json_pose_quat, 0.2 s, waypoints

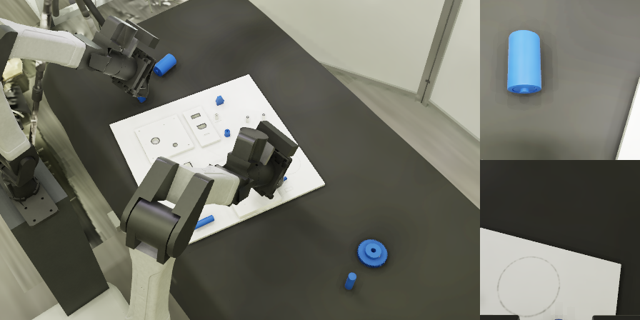R 449 -99 24, 81 5 -59, 7 -100 2, 10. L 354 313 37, 62 11 -78, 17 -98 0, 29. Camera -62 -598 1098, 37 45 -81, 78 -63 0
{"right": {"position": [0.449, -0.099, 0.024], "rotation": [0.009, -0.890, -0.036, -0.453], "gripper": 0.010}, "left": {"position": [0.354, 0.313, 0.037], "rotation": [0.028, -0.939, -0.082, -0.331], "gripper": 0.029}}

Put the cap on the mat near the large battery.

{"right": {"position": [0.452, -0.102, 0.086], "rotation": [0.033, -0.888, -0.056, -0.454], "gripper": 0.000}, "left": {"position": [0.358, 0.314, 0.060], "rotation": [0.031, -0.928, -0.081, -0.362], "gripper": 0.028}}
